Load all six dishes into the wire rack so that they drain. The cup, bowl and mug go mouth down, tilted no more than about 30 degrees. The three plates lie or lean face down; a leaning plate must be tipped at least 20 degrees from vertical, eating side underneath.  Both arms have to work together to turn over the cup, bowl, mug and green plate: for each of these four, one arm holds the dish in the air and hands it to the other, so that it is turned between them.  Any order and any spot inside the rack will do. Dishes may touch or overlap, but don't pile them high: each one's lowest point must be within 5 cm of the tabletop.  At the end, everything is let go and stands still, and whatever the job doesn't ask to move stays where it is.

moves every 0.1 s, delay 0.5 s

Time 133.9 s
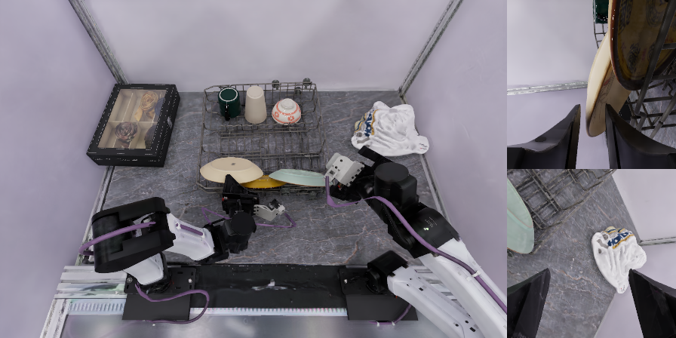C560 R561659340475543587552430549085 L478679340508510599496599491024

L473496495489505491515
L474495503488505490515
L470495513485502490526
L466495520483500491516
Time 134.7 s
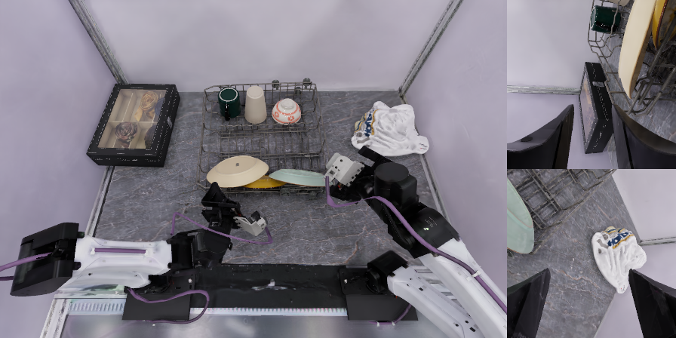C560 R561659340475543587552430549085 L470669331522512597521596483041

L482500502479505491516
L477494500480503488512
L474488499482500486500
L487493493484503488500
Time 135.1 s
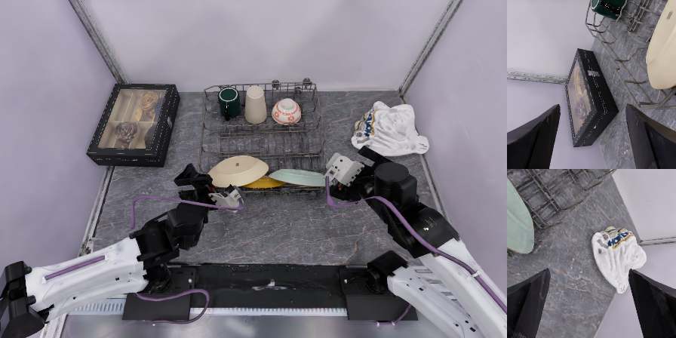C560 R561659340475543587552430549085 L455661340517521596538589474069

L494499493486504491500
L500505493489504494500
L504507494491504496500
L505505495494503496500
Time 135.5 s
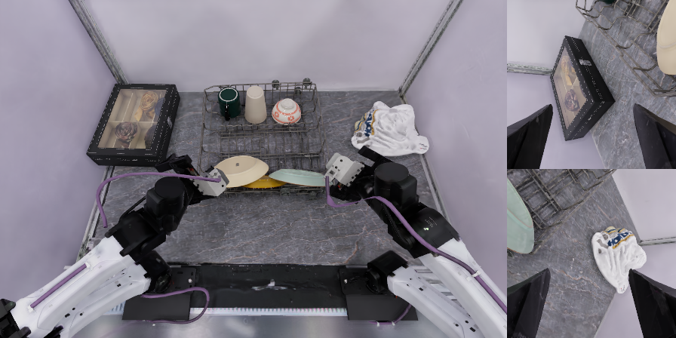C560 R561659340475543587552430549085 L446658343516533593546581463085

L504500497496501496500
L502497498498500496500
L501497499498499497500
L501496500499499497500
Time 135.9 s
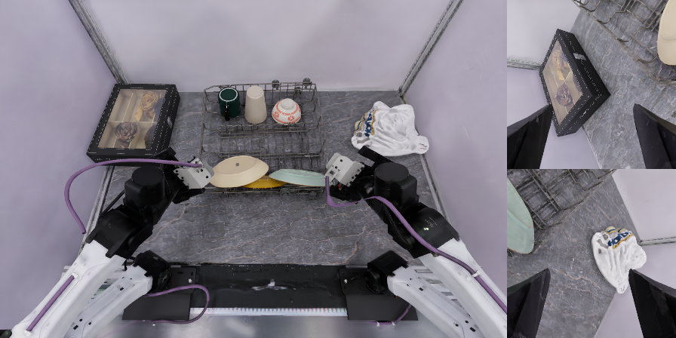C560 R561659340475543587552430549085 L443657342521539590549575456085

L500498500
hold
hold
hold
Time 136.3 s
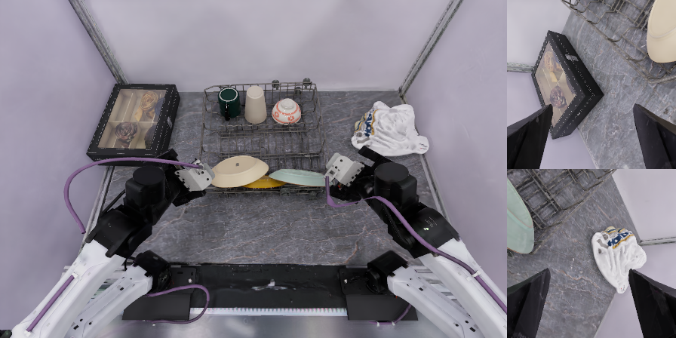C560 R561659340475543587552430549085 L444658341524542588549573452085

hold
hold
hold
hold
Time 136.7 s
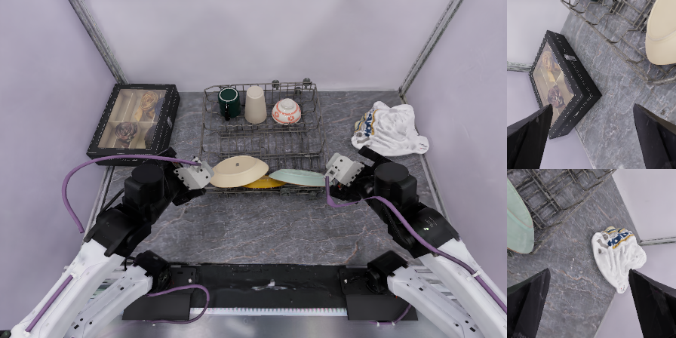C560 R561659340475543587552430549085 L445657340524542588551572452085

hold
hold
hold
hold
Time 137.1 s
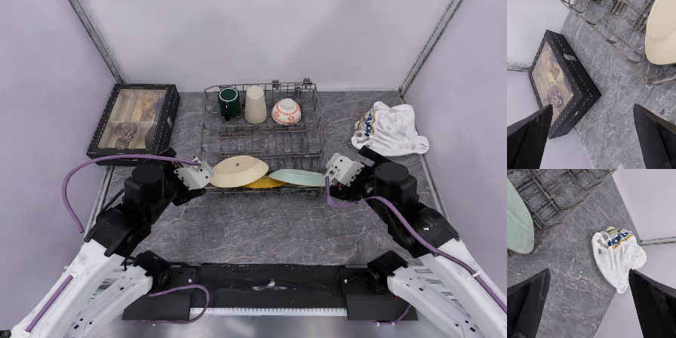C560 R561659340475543587552430549085 L445657340524542588551571452085

hold
hold
hold
hold
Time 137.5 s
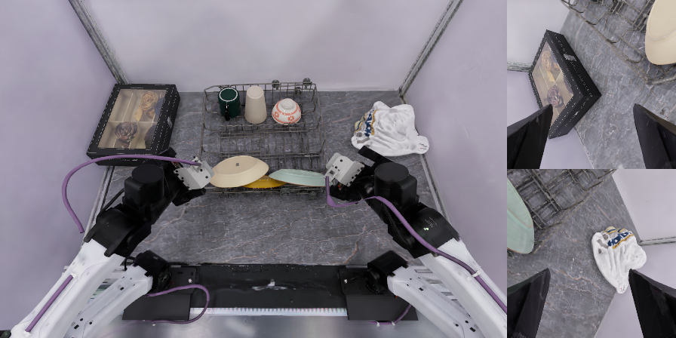C560 R561659340475543587552430549085 L445657340524542588551571452085

done
